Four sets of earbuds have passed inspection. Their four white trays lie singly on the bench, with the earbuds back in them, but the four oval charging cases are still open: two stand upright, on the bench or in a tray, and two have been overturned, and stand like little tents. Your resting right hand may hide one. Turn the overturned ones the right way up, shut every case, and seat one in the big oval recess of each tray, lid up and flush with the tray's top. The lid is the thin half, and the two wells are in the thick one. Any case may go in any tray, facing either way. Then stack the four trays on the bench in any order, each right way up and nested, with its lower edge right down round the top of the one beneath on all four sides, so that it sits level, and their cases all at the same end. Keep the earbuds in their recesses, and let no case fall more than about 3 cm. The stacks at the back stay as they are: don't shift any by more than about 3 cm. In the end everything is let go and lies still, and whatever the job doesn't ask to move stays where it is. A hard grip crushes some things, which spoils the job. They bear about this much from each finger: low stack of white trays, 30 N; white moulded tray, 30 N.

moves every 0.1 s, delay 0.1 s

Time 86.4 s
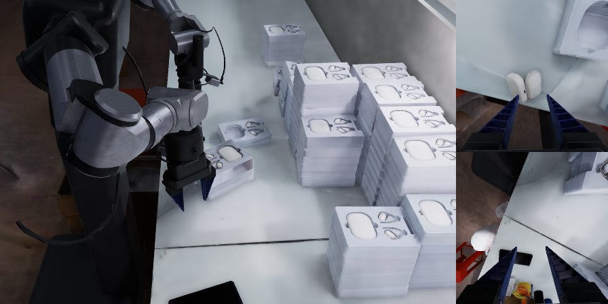C538 R479696448500600500582500557062e452600395 L467717580500600499546499411062e434618628

L494499506500497500500e494496503
hold
hold
hold
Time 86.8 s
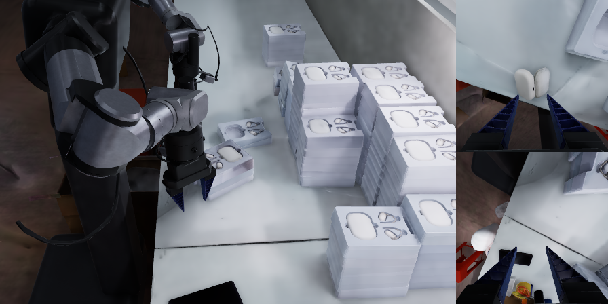C538 R479696448500600500582500557062e452600395 L464717582500600500550500414062e431616629

hold
L501503500500499500540
L502508500500499500540
L502511501500498500528
L500511501501498500509
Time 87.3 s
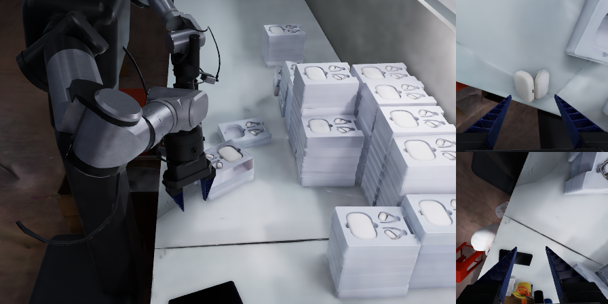C538 R479696448500600500582500557062e452600395 L465718582500600499551500414098e431617629

L500511501
L499511500500498500500
L500509501
L499509500
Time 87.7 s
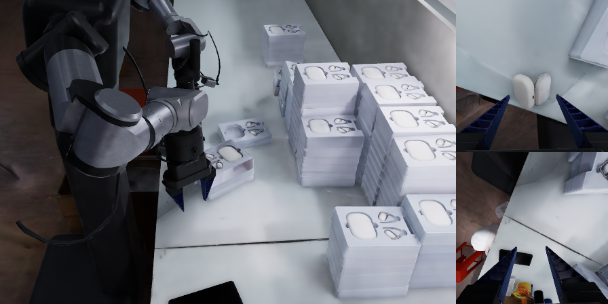C538 R479696448500600500582500557062e452600395 L466722583501600500554500416102e431620628

L499510500
L498511500
L498509500
L499508499
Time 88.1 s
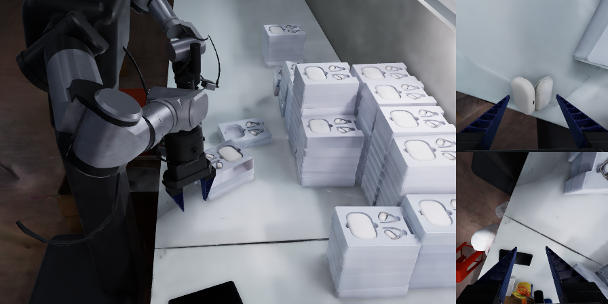C538 R479696448500600500582500557062e452600395 L466726583501600500554500416102e431622627

L499507499
L499507499
L498507500
L498507500
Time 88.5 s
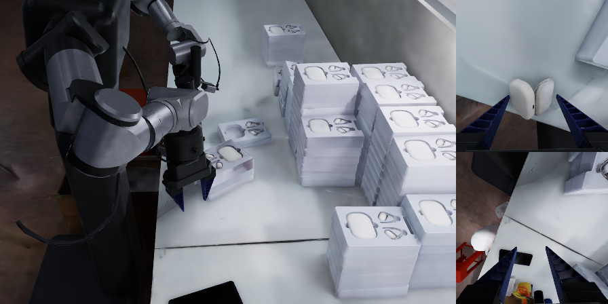C538 R479696448500600500582500557062e452600395 L466728583501600500554500416102e431623626

L499505500
L499503499
hold
hold
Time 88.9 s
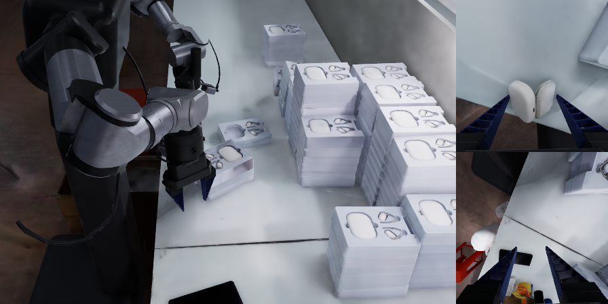C538 R479696448500600500582500557062e452600395 L466729583501600500554500416102e431624626

hold
L499501500500500501460
L499501500500500501460
L500500500500500500460
L500500500500500500460
